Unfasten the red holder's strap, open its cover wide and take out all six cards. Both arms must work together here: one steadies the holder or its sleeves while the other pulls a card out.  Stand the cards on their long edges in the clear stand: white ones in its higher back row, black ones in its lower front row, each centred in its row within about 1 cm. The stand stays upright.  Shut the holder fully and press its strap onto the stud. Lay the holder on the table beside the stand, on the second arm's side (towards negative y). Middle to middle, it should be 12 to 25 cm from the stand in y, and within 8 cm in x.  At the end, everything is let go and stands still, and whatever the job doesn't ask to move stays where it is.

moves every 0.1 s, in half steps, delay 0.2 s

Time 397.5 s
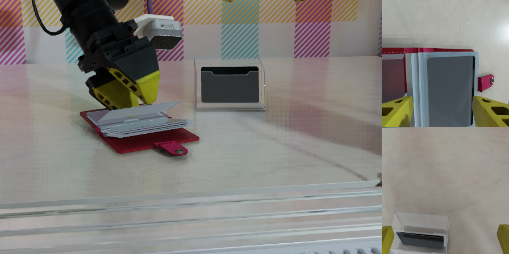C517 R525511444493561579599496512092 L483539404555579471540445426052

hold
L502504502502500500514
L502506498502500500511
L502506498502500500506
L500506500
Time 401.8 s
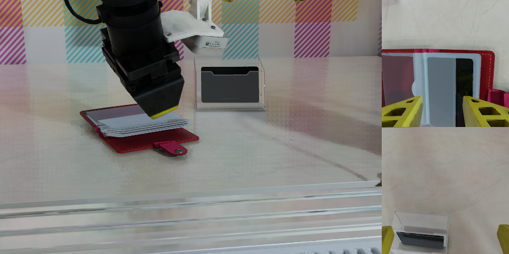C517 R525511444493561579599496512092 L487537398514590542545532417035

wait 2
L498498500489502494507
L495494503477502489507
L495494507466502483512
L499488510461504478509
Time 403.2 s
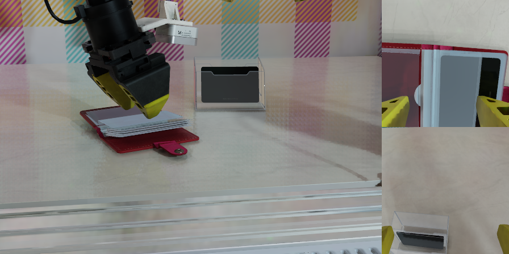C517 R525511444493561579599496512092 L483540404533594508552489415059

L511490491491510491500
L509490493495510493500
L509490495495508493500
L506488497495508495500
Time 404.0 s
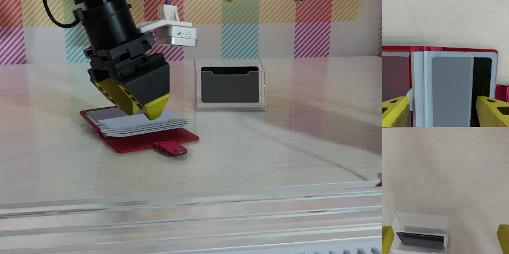C517 R525511444493561579599496512092 L484540403536593502549483414059

L504494501
hold
hold
hold
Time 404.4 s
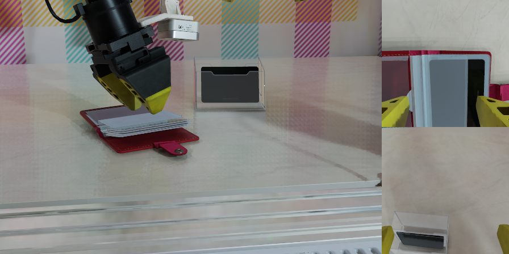C517 R525511444493561579599496512092 L484539403538593500546481413059

hold
hold
L500504502506498503505
L499510504508498503505
L497512504509498505500
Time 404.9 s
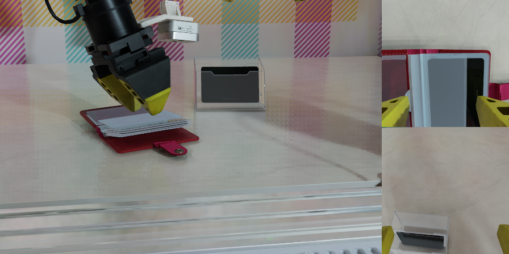C517 R525511444493561579599496512092 L484539403538593500546481413060

L496516501511498506500
L496518501509498505500
L496518501509498505500
L495514503509498505500
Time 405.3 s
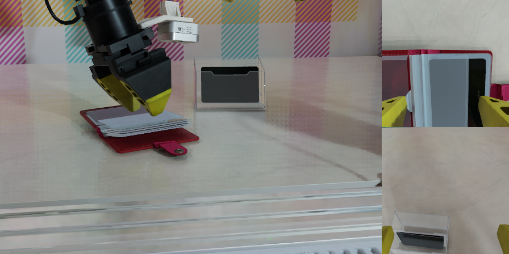C517 R525511444493561579599496512092 L484540403537593501546482413064

L496514501507498505500
L496514499507498505500
L496512499505498505500
L496512499505498505500
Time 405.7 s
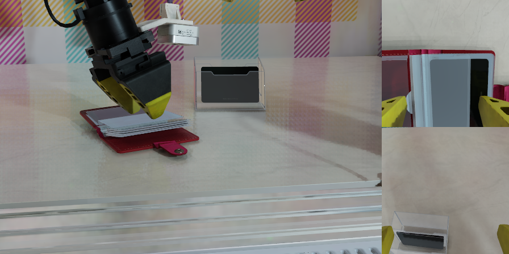C517 R525511444493561579599496512092 L484540403537593502546483413064

L496512499505498505500
L496510499505498505500
L498504502
L498502502
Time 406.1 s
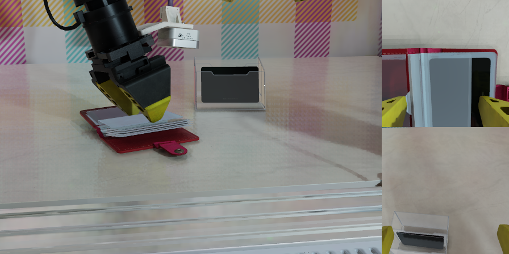C517 R525511444493561579599496512092 L484541403536593503546485413064

L496504501
L496502499
L495502503
L493504507
L490502511
L488502514
L488498516
L487496518
L485490522
L482484526
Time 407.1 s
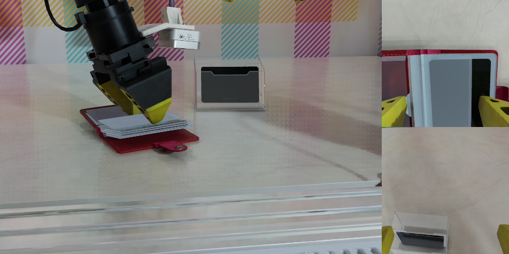C517 R525511444493561579599496512092 L484541403536593503546485412064

L484478528
L488472527
L488468525
L485466524
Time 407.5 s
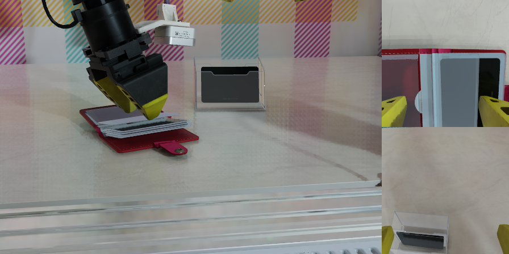C517 R525511444493561579599496512092 L483540406536593505547487413064

L482466526
L480466526
L483472524
L483478518
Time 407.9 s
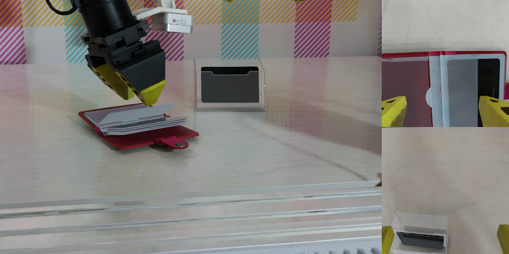C517 R525511444493561579599496512092 L482536409536593506548488413064

L486482512
L489488507
L491488505
L494490503
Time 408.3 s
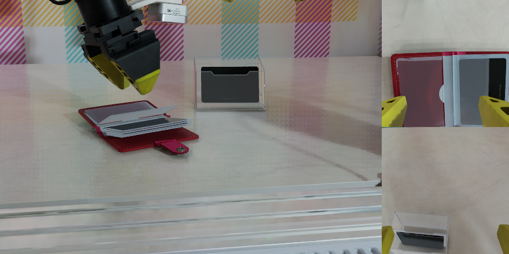C517 R525511444493561579599496512092 L480534411535593507548488413064

L494490503
L495490505
L495490505
L497490504
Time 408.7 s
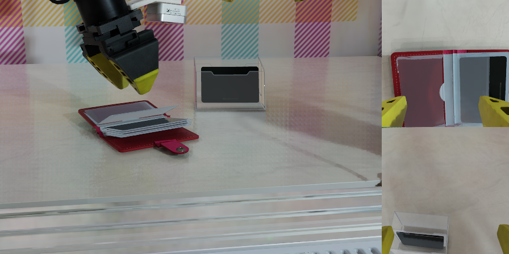C517 R525511444493561579599496512092 L480534411535594506548488413064

L498494498
L501498496
L503500496
L504498499
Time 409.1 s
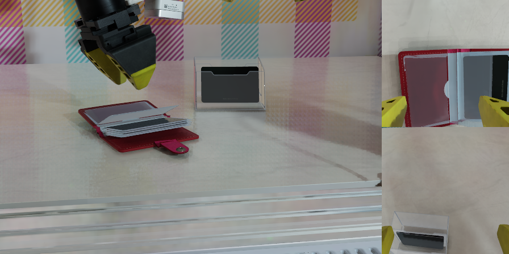C517 R525511444493561579599496512092 L479533412534594506547488413064

L504498501
L504498501
hold
hold
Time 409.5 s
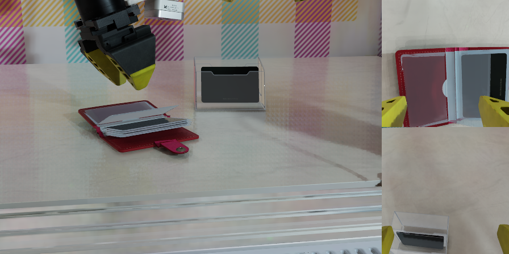C517 R525511444493561579599496512092 L479533412535594505547487413064

hold
L508494487513500506491
L516490474524500514491
L520490460536498519486
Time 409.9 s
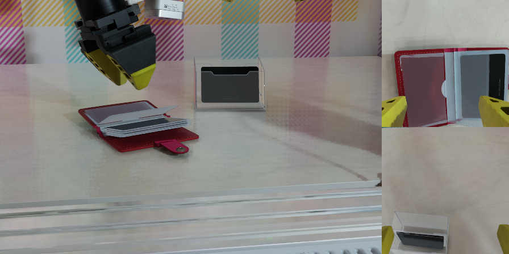C517 R525511444493561579599496512092 L479533412535594504547487413060

L524480461545496523491
L512474490542490514495
L506476503545486512491
L501484506543486512491
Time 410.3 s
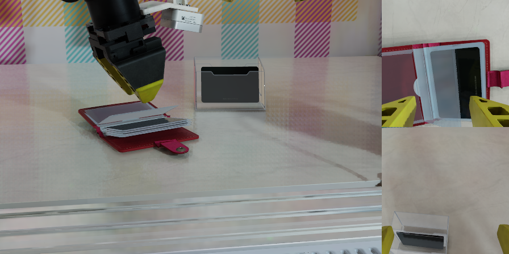C517 R525511444493561579599496512092 L484534402527596511542498409047

L500488500542486514500
L506486501541490512494
L503484508539488508494
L500484512540488506500
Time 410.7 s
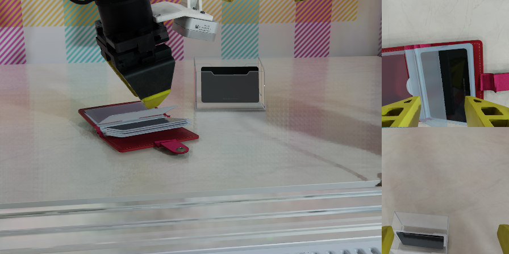C517 R525511444493561579599496512092 L486535398519595524541515410036

L498482512536488505500
L498484514536488503500
L498486518536488503500
L495486520532488500500
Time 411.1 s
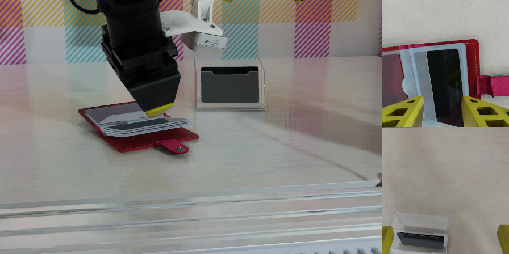C517 R525511444493561579599496512092 L487536396513593533539526412033

L497482520527490498500
L497480520523490497500
L496482516519490497500
L496482514517492496500
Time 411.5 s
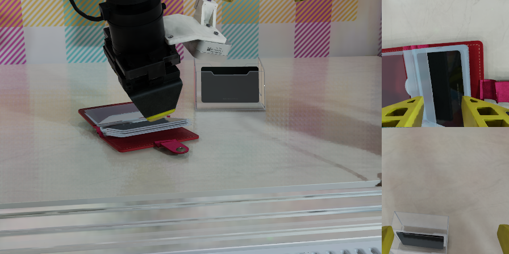C517 R525511444493561579599496512092 L487537397511591539540532414033

L496484512517492496500
L497482510515494496500
L501482508513494496500
L501486508508496497500
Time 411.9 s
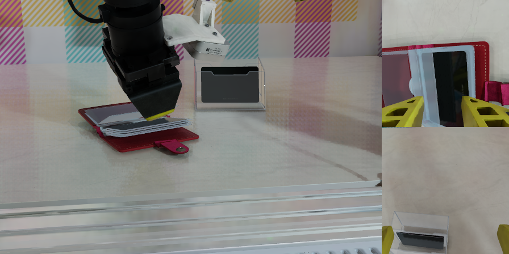C517 R525511444493561579599496512092 L486537397510590543541535416033

L499494504
hold
L498502498
L498502498
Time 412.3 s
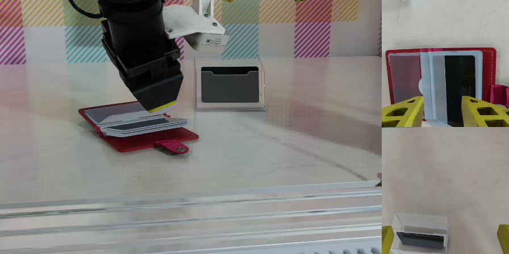C517 R525511444493561579599496512092 L487535398511588547544538419033

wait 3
L500508498
L498514500
L498516500
L500518502
L501518506
L501518508
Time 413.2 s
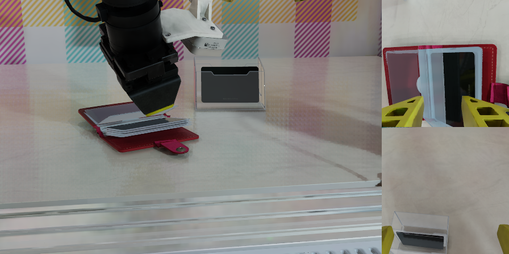C517 R525511444493561579599496512092 L486536398511588547544538419033

L499518508
L497518506
L497518504
L495518503495502503500
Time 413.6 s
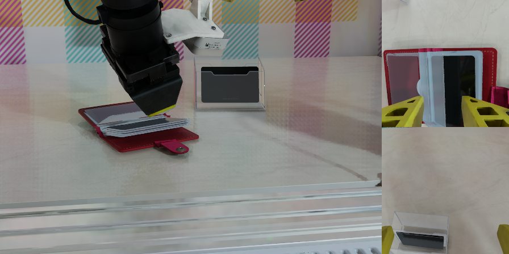C517 R525511444493561579599496512092 L487536399512587548544539419033

L495518503495502503500
L495518503495502503500
L498518502495502503500
L498516498495504503500
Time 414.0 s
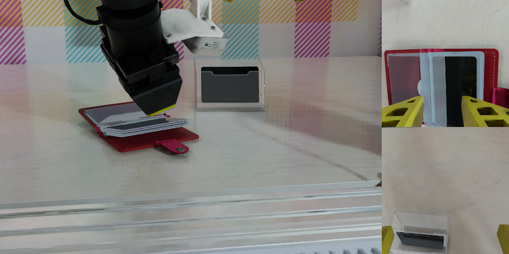C517 R525511444493561579599496512092 L486536399512587548545539419033

L501512496
L503506496
L502504498
hold
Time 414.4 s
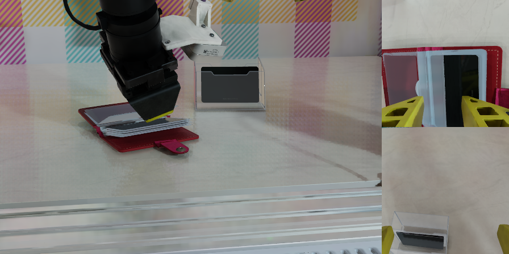C517 R525511444493561579599496512092 L486538399511588547543538419033

hold
hold
hold
L495502507
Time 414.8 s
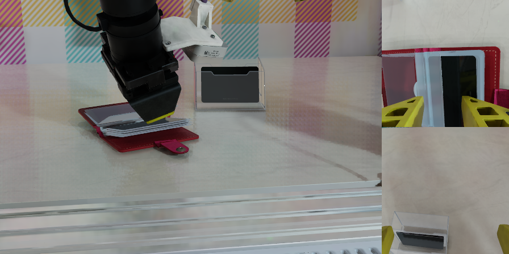C517 R525511444493561579599496512092 L486538399511588547543538418033

L492502513
L487502518
L489500521
L491496519
L494490517
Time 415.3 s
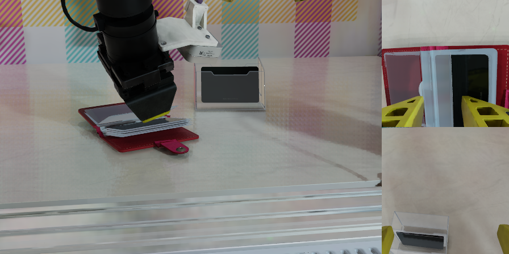C517 R525511444493561579599496512092 L484538402511588547544538419033

L496484516
L498480518
L499474522500502498500
L498468526499500496500
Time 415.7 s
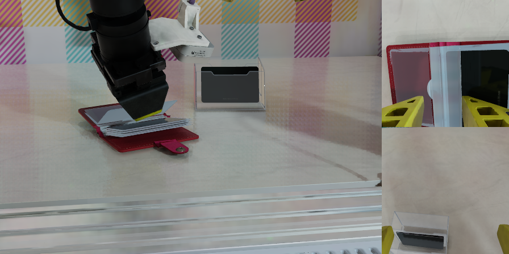C517 R525511444493561579599496512092 L482539404510588546543538418033

L498466530495502493500
L496468530493502493500
L492474527489502494500
L492480525487504494500
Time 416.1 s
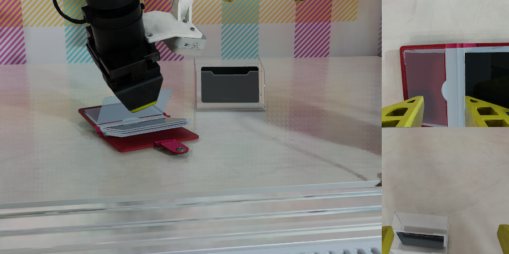C517 R525511444493561579599496512092 L480536408512589545545535418033

L492488525487504494500
L490496525485506494500
L493502523485506494500
L495504523485506494500
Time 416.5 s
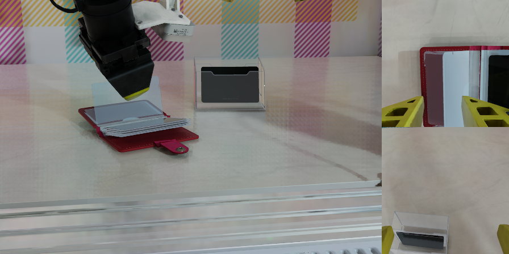C517 R525511444493561579599496512092 L477535414514590541547530417033

L497508522485506492500
L499512518485506492500
L502510512487506492500
L507508509491506493500
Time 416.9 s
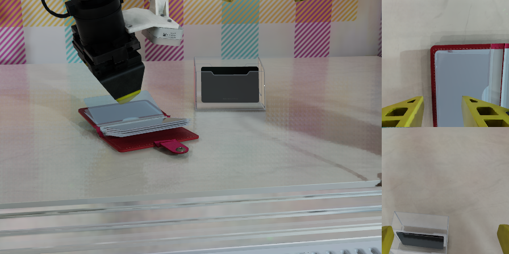C517 R525511444493561579599496512092 L474539418517592534548523415033

L512500504495504495500
L512494504497504495500
L514478504497502495500
L514464504495502493500
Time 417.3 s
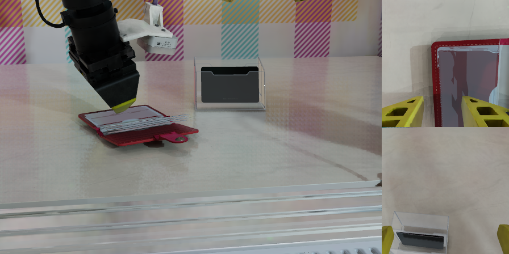C517 R525511444493561579599496512092 L473541418519593530547519414033

L516450498495502493500
L516440488493502495500
L510450483492502497500
L510456487
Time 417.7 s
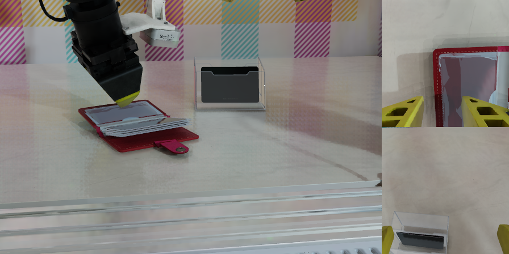C517 R525511444493561579599496512092 L474539419520593529547517413033

L507460491
L509460495
L510458497503500494500
L512458500503500492500
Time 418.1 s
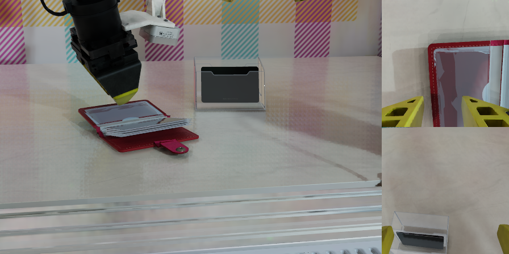C517 R525511444493561579599496512092 L474538418519595525546514413033

L512462502505500493500
L510474501
L504490499
L503502496
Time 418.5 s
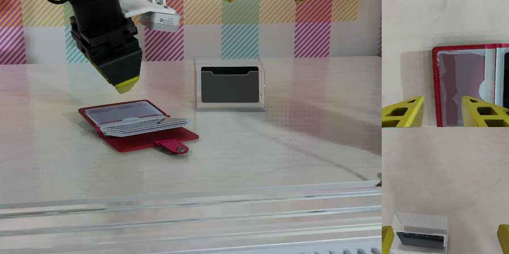C517 R525511444493561579599496512092 L475533418522593528546515413033

L503502496
hold
hold
hold
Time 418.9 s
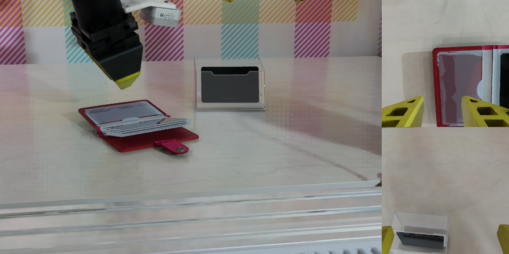C517 R525511444493561579599496512092 L475533418522594527547514413033

hold
R471508502488494496468 L508498473501498490500
R445516504477486493468 L514494443505496478500
R443518502477486493483 L514496443505496478500
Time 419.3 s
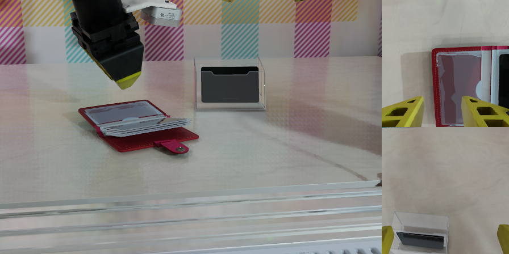C517 R525511444493561579599496512078 L475533417523594527547514413033

R438526493471482492500 L522498441508498471500
R434534483463478491500 L534504446513500465500
R434532483465480491500 L530510448511500467500
R430536480461478490500 L538506447513502465500
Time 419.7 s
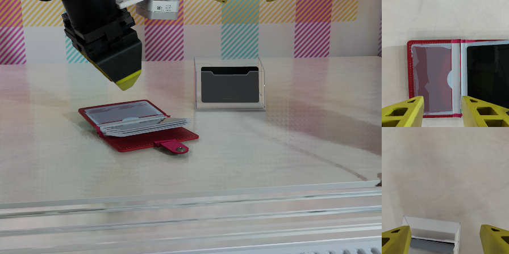C517 R518512447492567573599494516061 L476532407531591529549510413033

R429542474457476488500 L547500452517500462500
R439536475463478489500 L540502459517500468500
R433540472459476488500 L536502471516498472500
R430544468454474485500 L534502485516496474500
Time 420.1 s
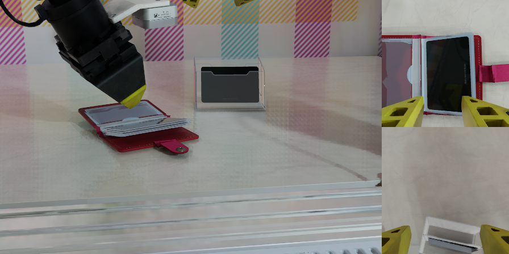C517 R505515450489578561596494526061 L481535393545584530548506412033

R441536472461476489500 L525502493515496480500
R440544465458474486500 L516504502512496486500
R441548459452472481500 L510500514512496490500
R446538466461476487500 L506502513509496493500
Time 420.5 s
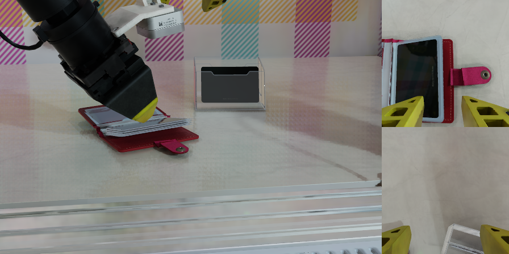C517 R495518450487587548594495534061 L484536389552579533548505412033

R454556439462478485500 L503504508509496495500
R466566414462480481500 L501506506506498497500
R466556425468484483500 L497508506506498499500
R460560426470486486500 L497508508506498499500
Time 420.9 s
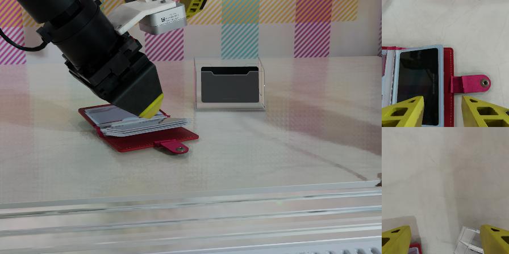C517 R486523448488592537591495542061 L485536389554577534549505413033

R460564424468488483500 L497508508506498499500
R468554437472490486500 L497506508
R465560431470492486500 L497504508
R468560427468492483500 L497504508
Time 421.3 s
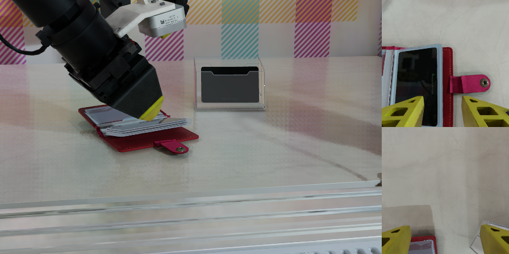C517 R477529442490595529587494549061 L485536389555576535549505413033

R471554433470494486500 L495506505
R479558432472496484500 L495508503
R492556430472498484500 L496510501
R495552437474500484500 L496512499
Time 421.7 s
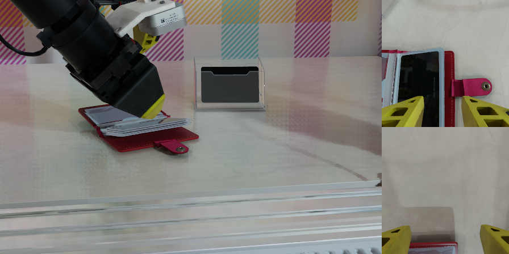C517 R471534438492597523585495552061 L486536390556574537549506413033

R494548443476502486500 L496510499
R497544447478502487500 L498508500
R501540450478502487500 L498504500
R507534452480502487500
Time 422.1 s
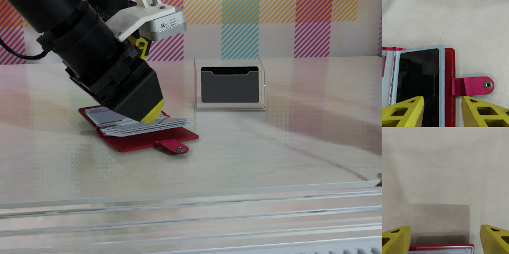C517 R468540434495598517585495553061 L485537390555575537549506413033

R510534455479500489500 L498504500
R515536454480500487500 L498504502
R512540455482500487500 L498506502
R514544456482500487500 L498506502
